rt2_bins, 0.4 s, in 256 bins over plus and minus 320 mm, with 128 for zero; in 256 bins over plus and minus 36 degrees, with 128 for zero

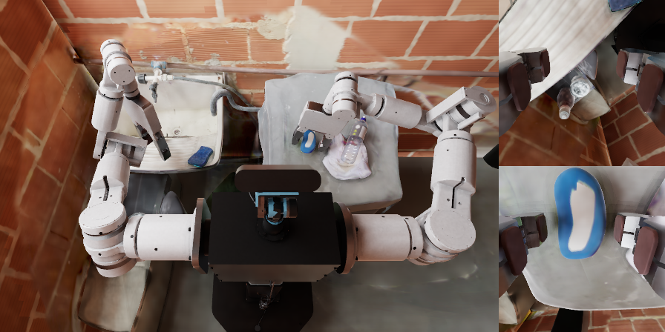R 494 -191 39, 13 8 -99, -26 -96 -11, 101. L 429 433 108, -12 -1 -99, -68 -73 9, 102. Camera -199 45 1152, 47 1 -88, 0 -100 -1

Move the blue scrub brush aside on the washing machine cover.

0 128 128 128 127 128 128 101 128 128 128 128 128 128 0
